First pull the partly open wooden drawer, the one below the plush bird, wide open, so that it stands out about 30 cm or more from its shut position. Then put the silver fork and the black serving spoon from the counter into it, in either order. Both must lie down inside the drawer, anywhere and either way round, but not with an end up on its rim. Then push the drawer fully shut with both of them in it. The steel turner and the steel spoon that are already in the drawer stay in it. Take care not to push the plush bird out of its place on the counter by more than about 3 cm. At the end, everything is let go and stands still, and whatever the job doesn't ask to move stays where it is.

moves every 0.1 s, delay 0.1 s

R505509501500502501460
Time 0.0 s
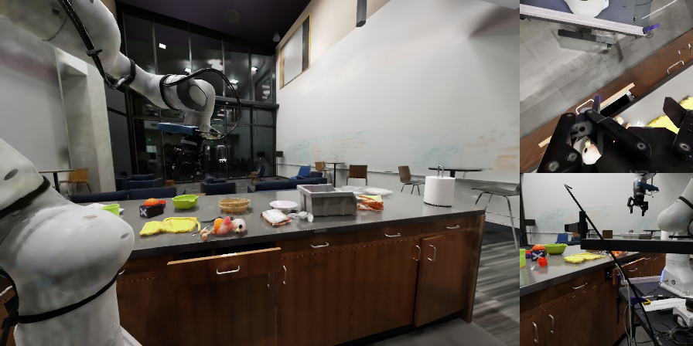C506 R431523394478597487408484535088e408456290

R510519502501504501460
R520536504502508502460
R527550506503512504460
R534563507504518506470
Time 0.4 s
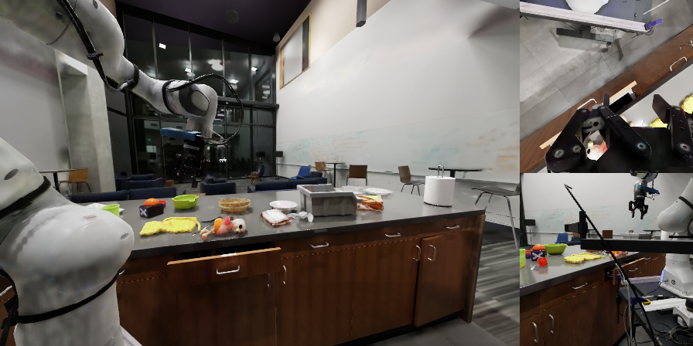C506 R436531395477597490410483540054e409455291

R537570508506522508481
R538574508507526509491
R538575508507528510500
R537574508508529510500
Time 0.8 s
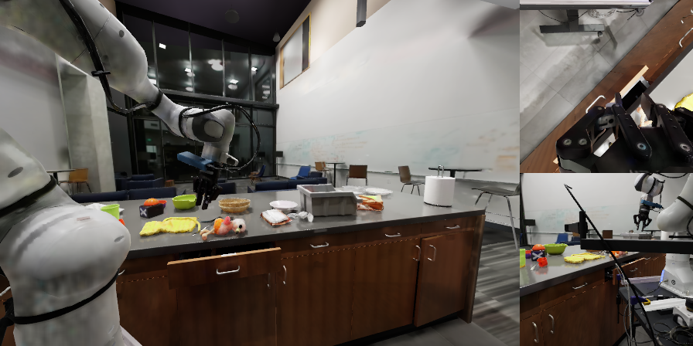C506 R447553398469595502423474559034e412454297

R538574509508530510500
R539574510508530510500
R540575509508529510500
R539577511507528509500
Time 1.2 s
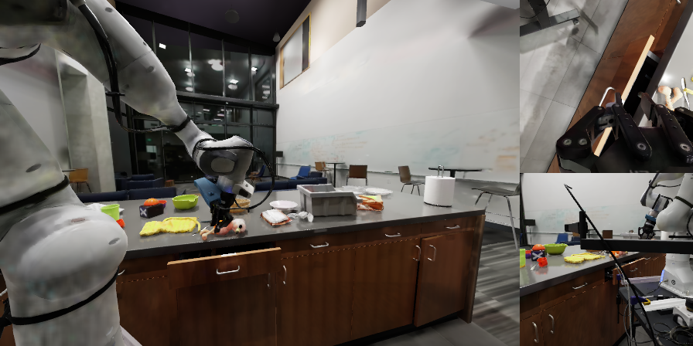C506 R458574401463590522449461576034e419452308

R538580512506526508500
R529583517504523507500
R522587522503520506500
R511585528502514504500
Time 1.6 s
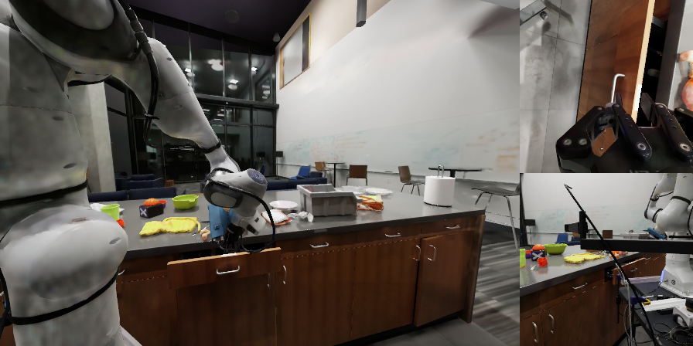C506 R465596403463584539476451584034e430454327

R504584533501508501500
R496576534499503499500
R491567533
R492554529
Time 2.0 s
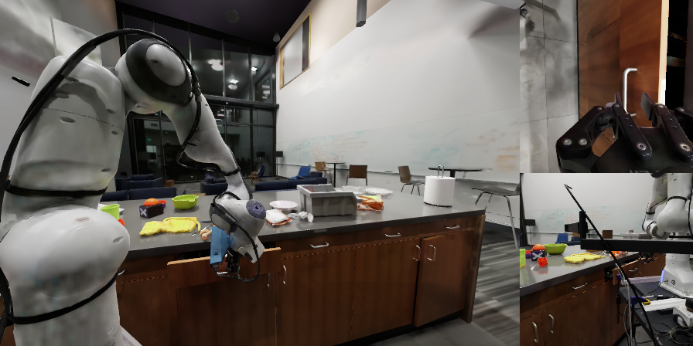C506 R463618411464583542483450585034e439462350

R494543525
R498532520
R500524516
R503515511
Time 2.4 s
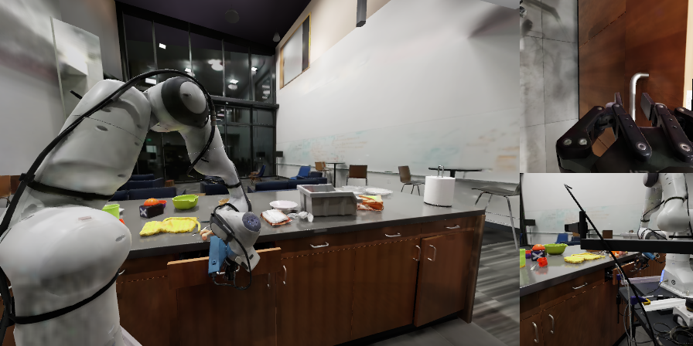C506 R460629416463584541483451585034e441470361

R504509508
R504505506
R504502505
R504502504
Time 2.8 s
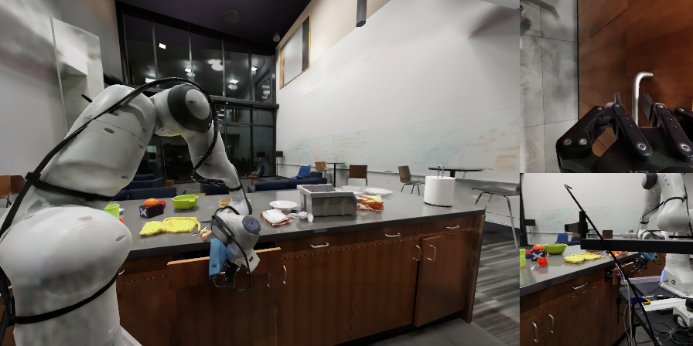C506 R460630417463584541483451585034e442472363

R503502504
R502502503
R501502502
R501501501
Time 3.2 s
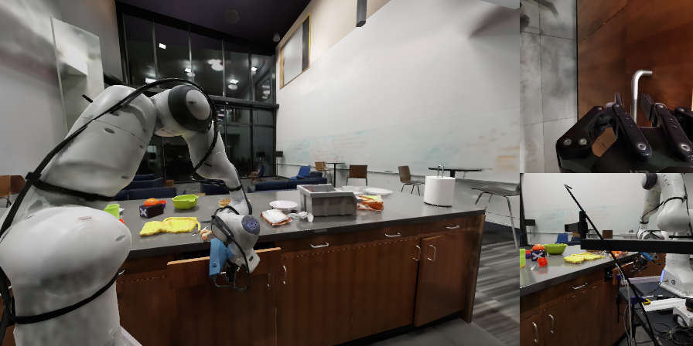C506 R460631418465584541482451585034e442472363

hold
hold
hold
hold
R500499500500500501466
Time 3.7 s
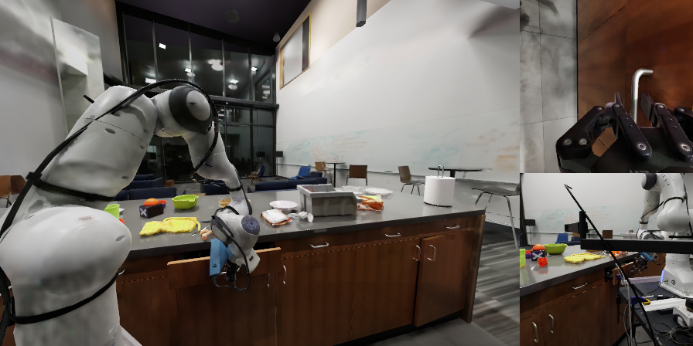C506 R461631418465584541482451585034e442472364

R500499500500500501466
R500498500500500501470
R500498500500500501480
R500498498500500500491
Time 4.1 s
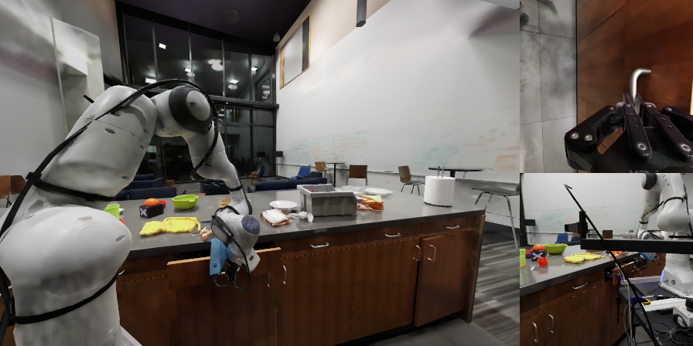C506 R461631419465584542482450585010e442472363

R500498498500500501491
R501498492500500501491
R502498485
R505498471
R508498458
R512498439
R515498426
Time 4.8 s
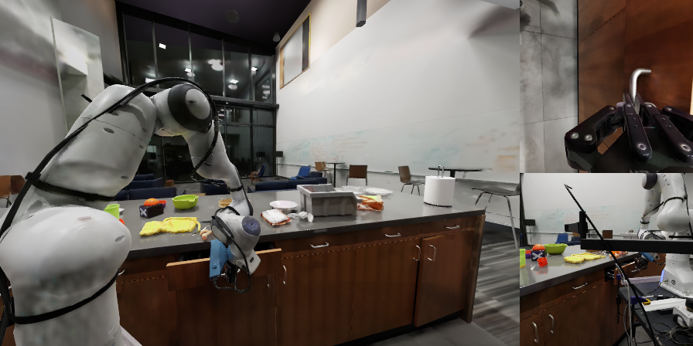C506 R462631413465584542482450585010e443471361

R517498416
R518498412
R518498413
R517498416
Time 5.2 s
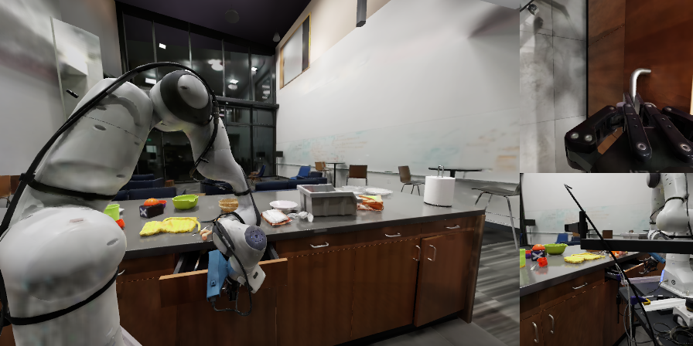C506 R466631392465584542482450585010e447468355

R516497425
R514497433
R512497443
R510497451
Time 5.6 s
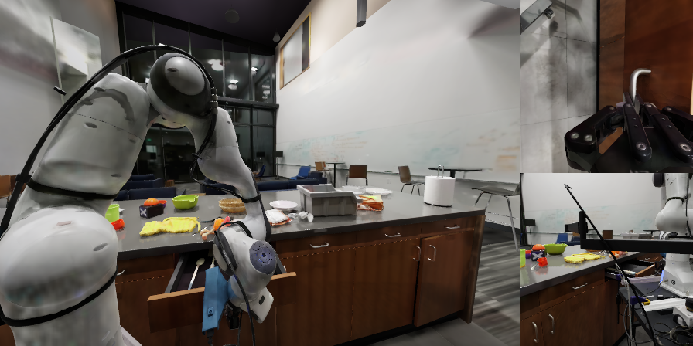C506 R470631372465584542482450585010e452467349

R508497461
R506497468
R504497479
R502497487
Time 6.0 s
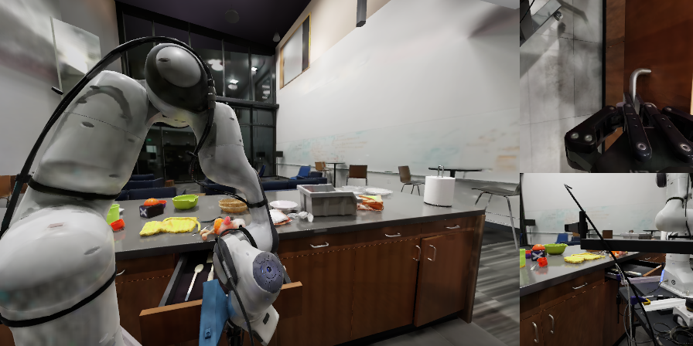C506 R472631362465584541482451585010e454466346

R501497493
R501497495
R501497495
R501497495
R501497496
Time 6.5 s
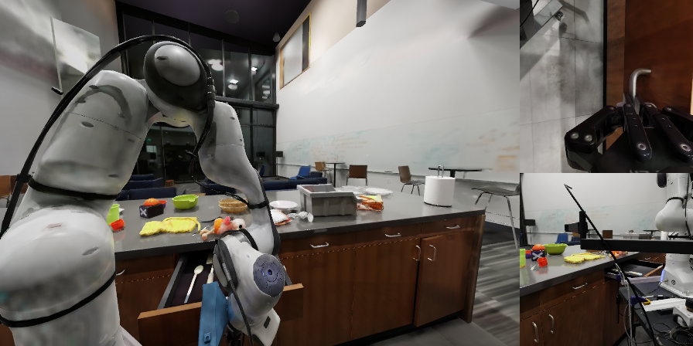C506 R473631361465584541482451585010e454466345

R500497497
R500497499
R499497501
R499497503
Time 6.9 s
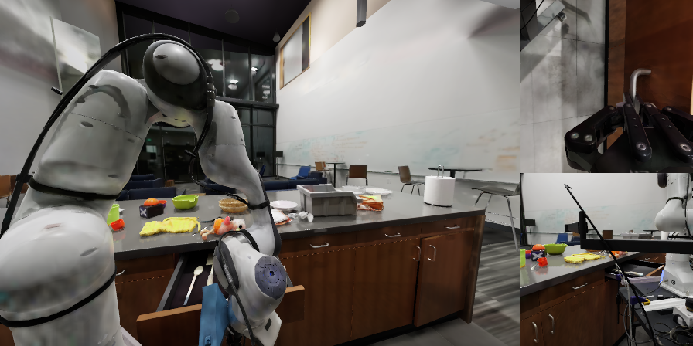C506 R473631359464584541482451585010e455466345

R499497504
R499497504
R499497503501501500525
R499497503501501500525
R499497503501501500524
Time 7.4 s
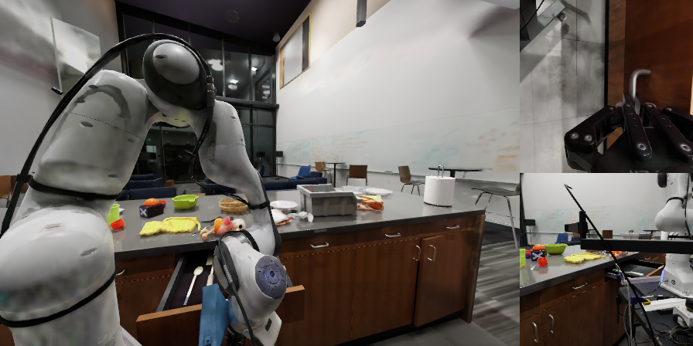C506 R473630360464584542482450585021e455466344

R499498500500500500514
R502491494
R506482490
R513464482
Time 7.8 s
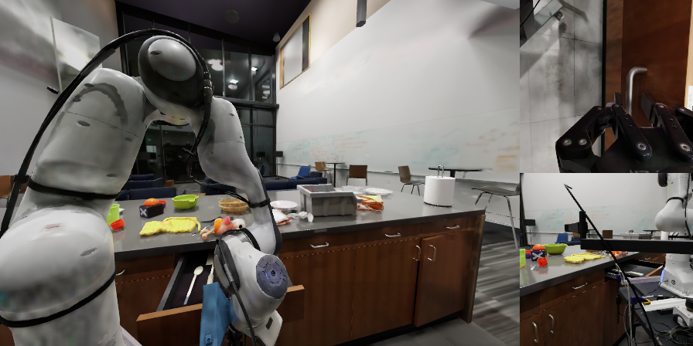C506 R474628359464583542481450584035e453464341

R519449477
R519431486498503498500
R517419497498504496500
R504421527497505495500
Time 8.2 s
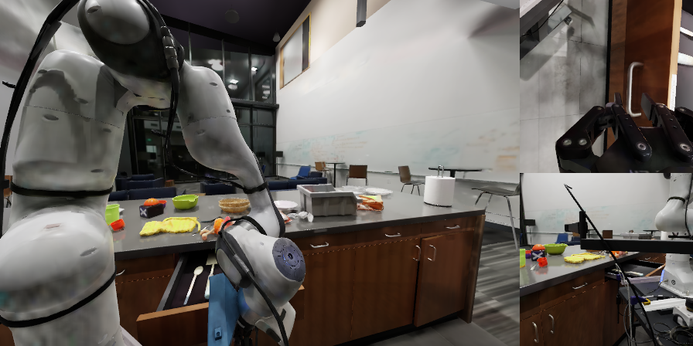C506 R481613351463585537479453586035e443457326

R492426551497506493500
R481442569495505493500
R474456577493504492500
R473467580490504491500
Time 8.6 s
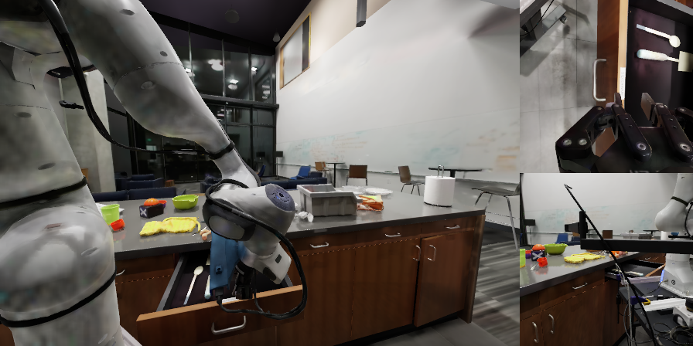C506 R478592368468587537480456588035e424452307

R473474579489504491500
R475476578488504490500
R477476579489504491500
R479476582489504491500
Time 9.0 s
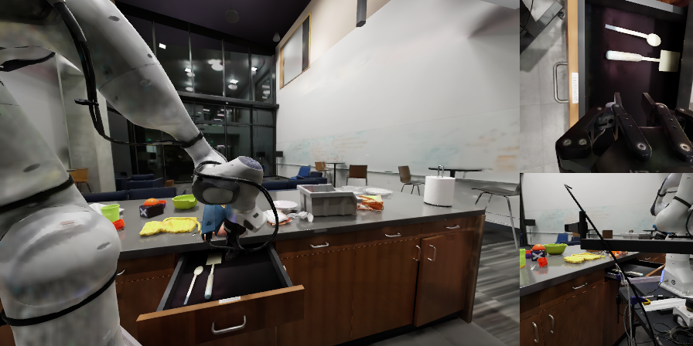C506 R468583391476593528479467592035e417452305

R479477585489504491500
R479482588489504491500
R477487591489504492500
R475492593489504494500
